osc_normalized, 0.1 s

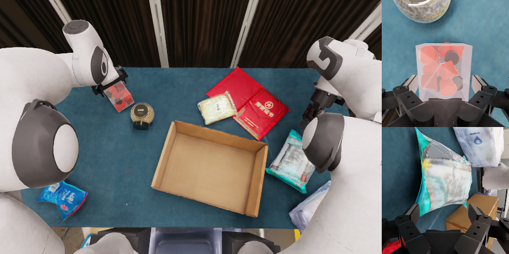R 474 -435 97, -72 30 -63, -59 22 78, 75. L 614 330 89, 0 1 -100, -65 76 1, 85. Camera 161 -11 872, 36 1 -93, 6 -100 1

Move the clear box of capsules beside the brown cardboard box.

[0.000, 0.000, 0.000, 0.000, 0.000, 0.000, -0.76, 0.000, 0.001, -0.027, 0.000, 0.000, 0.000, -0.99]
